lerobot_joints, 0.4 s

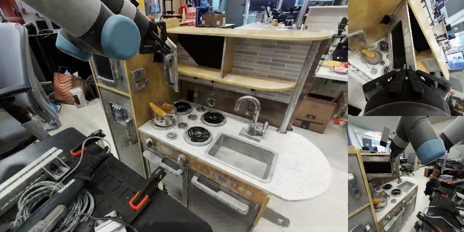R joints -181 -65 109 -185 -98 -58, 714 90 456, 77 -15 -62, 47 -53 71, 1. Camera 260 -327 581, 64 54 -55, 63 -77 -3
{"j1.pos": -180.6, "j2.pos": -65.1, "j3.pos": 109.2, "j4.pos": -185.3, "j5.pos": -98.4, "j6.pos": -58.4, "grip.pos": 1}

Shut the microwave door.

{"j1.pos": -183.2, "j2.pos": -63.6, "j3.pos": 106.6, "j4.pos": -184.5, "j5.pos": -95.0, "j6.pos": -61.1, "grip.pos": 0}
